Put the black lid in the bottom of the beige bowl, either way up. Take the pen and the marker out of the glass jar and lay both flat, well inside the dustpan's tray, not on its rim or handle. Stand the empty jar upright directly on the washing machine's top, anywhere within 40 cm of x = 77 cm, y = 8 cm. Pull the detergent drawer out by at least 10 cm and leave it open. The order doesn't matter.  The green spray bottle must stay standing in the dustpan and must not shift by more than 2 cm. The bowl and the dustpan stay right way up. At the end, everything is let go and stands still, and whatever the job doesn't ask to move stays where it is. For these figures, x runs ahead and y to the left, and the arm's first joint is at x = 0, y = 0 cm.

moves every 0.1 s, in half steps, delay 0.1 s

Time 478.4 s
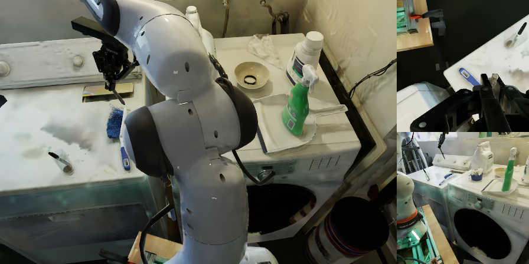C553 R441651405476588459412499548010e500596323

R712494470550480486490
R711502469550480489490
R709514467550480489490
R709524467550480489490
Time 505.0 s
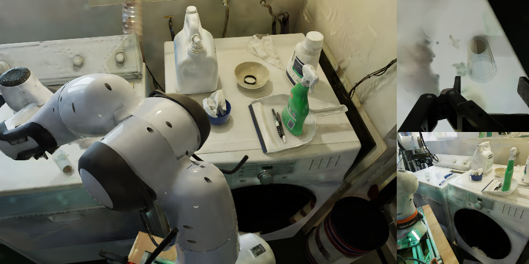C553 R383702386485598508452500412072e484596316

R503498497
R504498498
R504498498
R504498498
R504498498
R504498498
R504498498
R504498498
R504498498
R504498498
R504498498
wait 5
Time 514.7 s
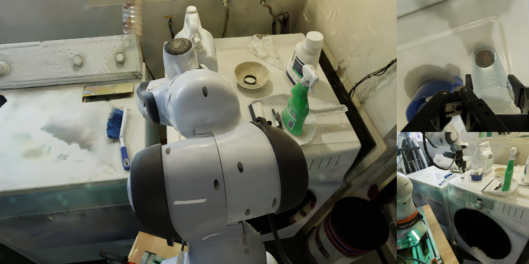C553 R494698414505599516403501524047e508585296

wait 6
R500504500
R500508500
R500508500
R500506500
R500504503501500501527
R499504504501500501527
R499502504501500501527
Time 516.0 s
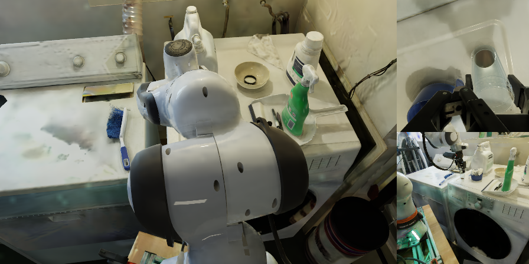C553 R494698413505599516403501524051e508585296

R499502504501500501520
R499504504501500501510
R499504504
R499504504
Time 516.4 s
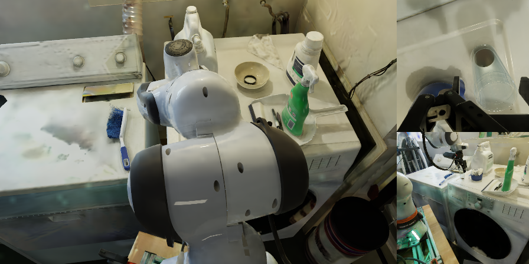C553 R494698413505599516403501524075e508585296

R499504501
R499504501
R499504501
hold
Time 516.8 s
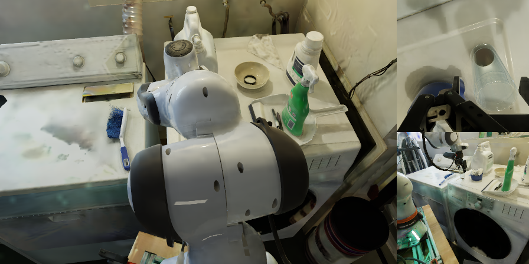C553 R494698414505598517403500524075e508585295

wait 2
R497478497
R497452495
R496410475497496497500
R493372454493492493500
R498414407482476476507
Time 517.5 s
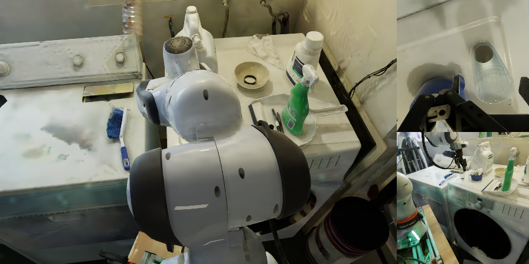C553 R494692412506598517403502524075e508584291

R501472367472460462507
R511534344465448450510
R520572337462444444500
R528582345461440441506
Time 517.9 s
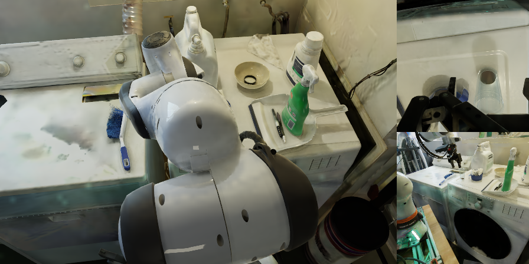C553 R494691394523597505403523502086e507583283

R535576354464438441500
R541564370466436442500
R543556383469434442500
R547548400470432444500
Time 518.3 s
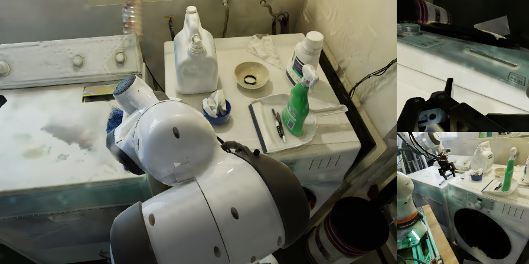C553 R498705373549587499418546467088e505584281

R546546413470432444500
R542542430472430445500
R537544447473428446500
R527548467474426448500
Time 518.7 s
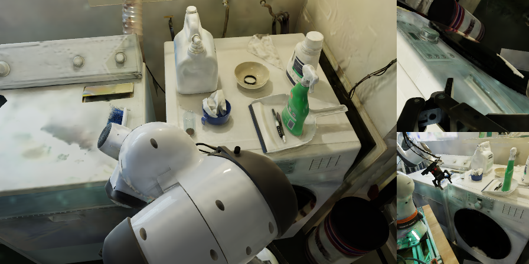C553 R504714361570571509449558436088e503584281

R519552482476426449500
R507558498479424452500
R499564510480424453500
R490570520483424456500
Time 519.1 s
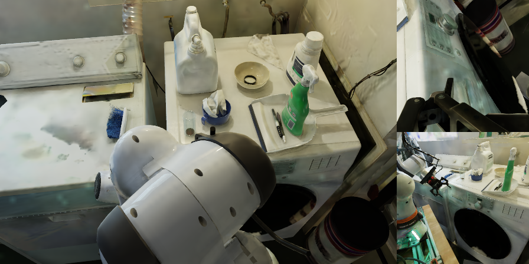C553 R507722358577557528487557419088e500585288

R483576525484424458500
R478588534485430463500
R474598541488438468500
R477584538495458479500
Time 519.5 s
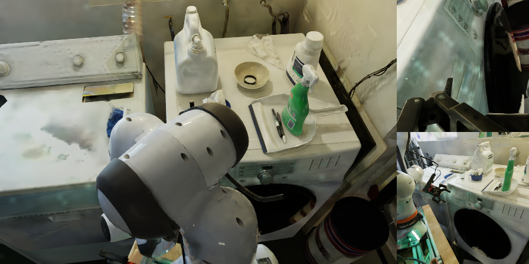C553 R506732360572546552530546417088e495589305

R479568535499478489500
R482542532503492494500
R485518529505496497500
R486502528507496498500
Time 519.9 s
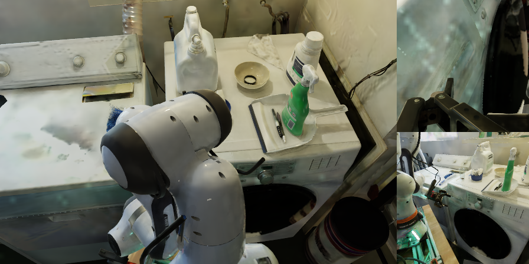C553 R505743362568545558543539419088e491597321

R490494526510496498500
R491492525510496498500
R493492523510498498500
R494496519508498500500
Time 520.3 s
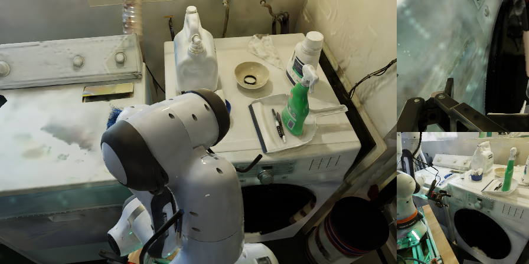C553 R504743363568544560544540420088e490598323

R495498512
R499500504
hold
hold
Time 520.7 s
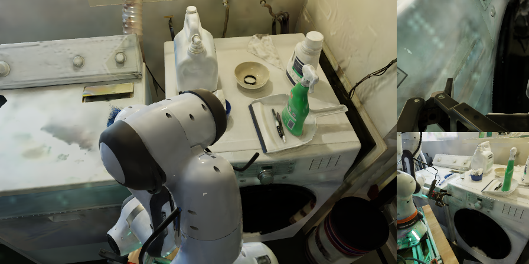C553 R503742365567542561545543422088e490599324

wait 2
R502504507
R504510514
R504516520
R504520525
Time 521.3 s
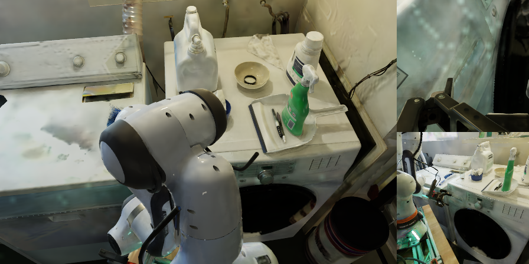C553 R504743367567541562546543422088e489599325

R503518524
R503516524
R503512524
R503510524
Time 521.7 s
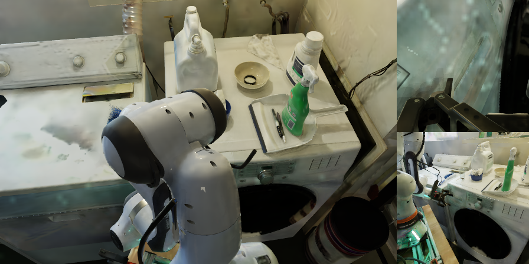C553 R504745370567541562546543422088e489601327

R503512521
R502514518
R502518515
R502520515
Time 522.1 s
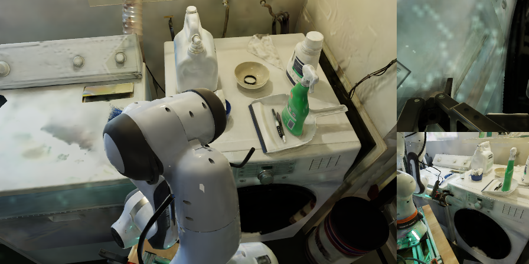C553 R504746372567541562545543422088e489602329

R501524514
R502528513
R502532504
R501538496494502500500
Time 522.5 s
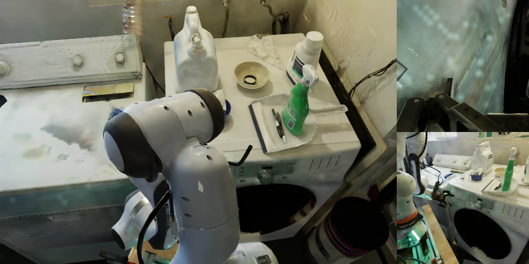C553 R504747372567540563546544423088e489604331

R502538480493502502500
R504538463490502502500
R505538435490502502500
R509538406489504503500
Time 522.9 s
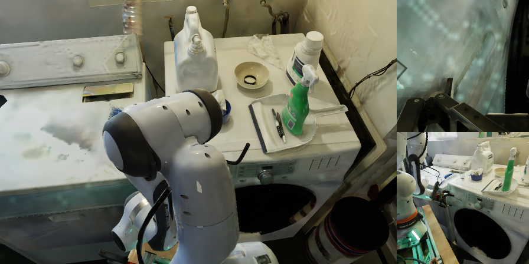C553 R504747372567538564547546424088e487605331

R511538380489504503500
R512536361486504504500
R512536352485504502500
R513536351485504502500
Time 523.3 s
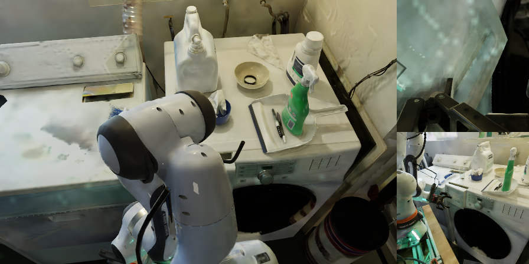C553 R505747363566537565547547425088e485606331

R512536358485504502500
R511536365485504502500
R509536385483506504500
R507536402483506504500
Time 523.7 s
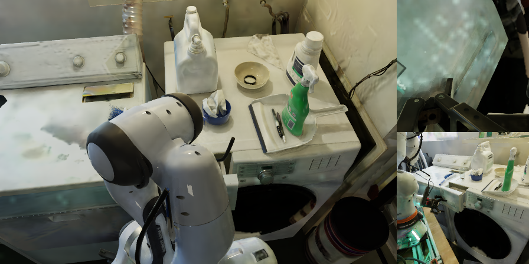C553 R506747349566536566548548426088e480606329

R504536423482506502500
R505536437482506502500
R504536445482506502500
R503536446482506502500
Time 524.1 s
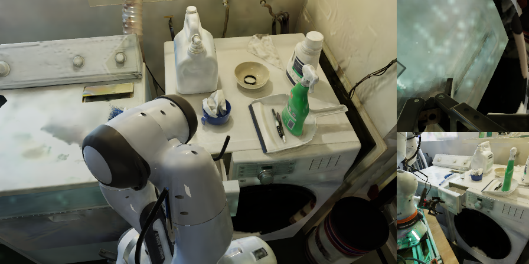C553 R507747345566536566548548426088e479606328

R504536447482506502500
R504536447482506502500
R504536447482506502500
R504536447482506502500
R503528452482506502500
R502522459482506502500
R501506469482506502500
R500492479482506502500
R496478483482506502500
R491464489485506502500
R475460477489504501500
R460458467492502500500
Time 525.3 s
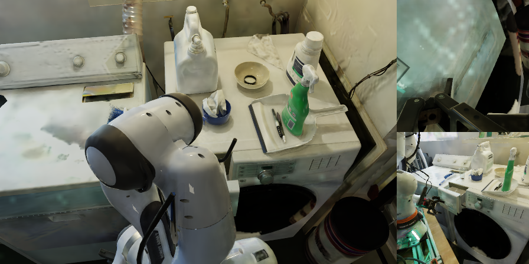C553 R505746344567540562545545423088e481603325

R432464468493500499500
R408468474
R394472483
R390474490
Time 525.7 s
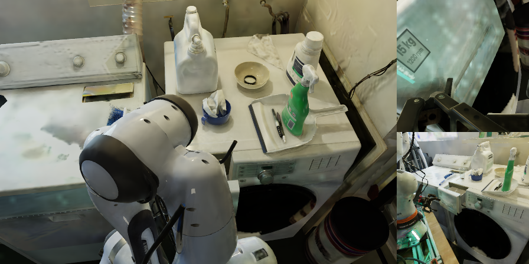C553 R496743340566542562545544422088e480600320

R415476493
R437482492496504496500
R468488490494504495500
R487492488494504495500
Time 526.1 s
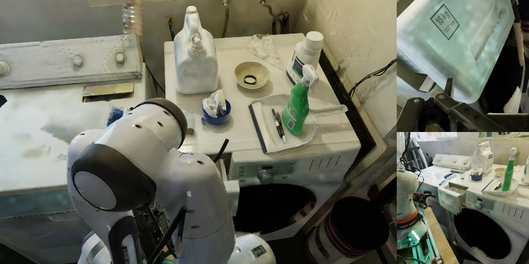C553 R482740341565542563545546423088e477600318

R498494487494502495500
R501494487494502495500
R501494487494502495500
R499492489494502495500
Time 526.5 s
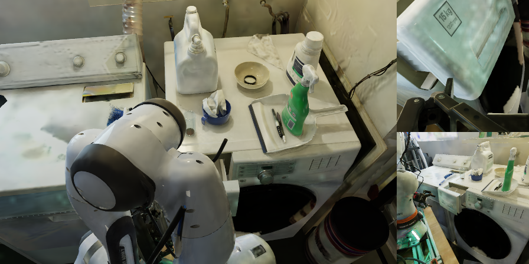C553 R482740340566542562545545423088e477600318

R498492490496502496500
R498494496
R500496500
hold
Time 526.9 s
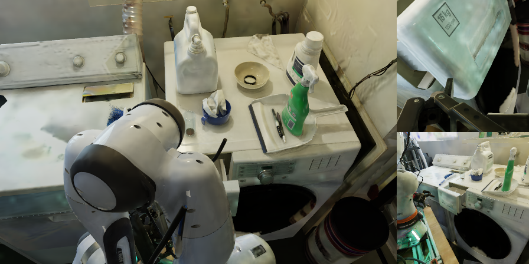C553 R481740339567542561545543422088e477600317

hold
hold
hold
hold
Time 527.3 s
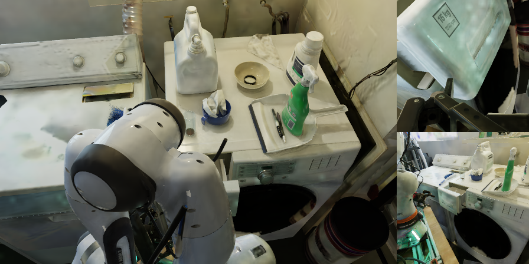C553 R482740339567542561545542421088e477600318

hold
hold
hold
hold
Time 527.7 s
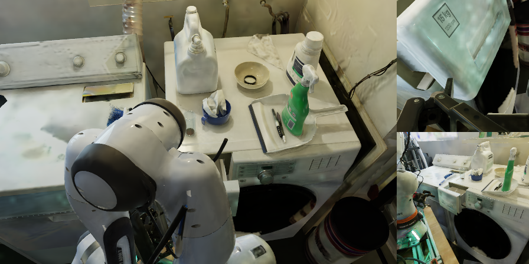C553 R482740339567542561545542421088e477600318

hold
hold
hold
hold
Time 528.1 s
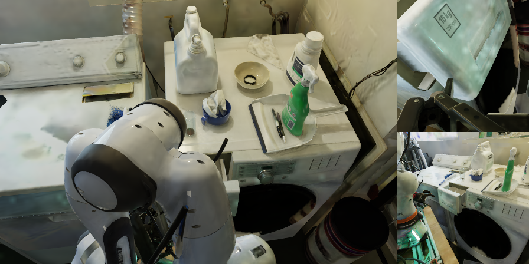C553 R481739339567542561545543421088e477600317

hold
hold
hold
hold
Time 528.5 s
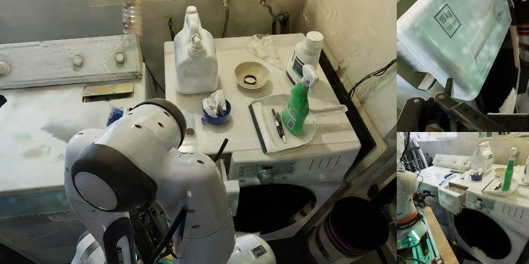C553 R481739339567542561545543421088e477600317

done
